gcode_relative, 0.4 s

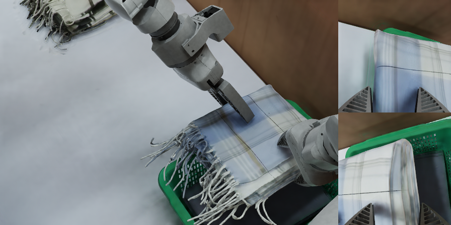R 573 -252 193, 14 32 -94, -17 -93 -34, 62. L 566 -99 176, 36 -47 -80, -1 -86 50, 63. Camera 141 -482 1079, 29 43 -85, 82 -57 0

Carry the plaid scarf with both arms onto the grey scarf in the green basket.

T1 G91 G1 X0.8 Y-29.7 Z-1.0 A-0.2 B0.1 C0.4 S60.4
T2 G91 G1 X1.2 Y-29.4 Z0.2 A-0.2 B-0.2 C0.0 S60.7
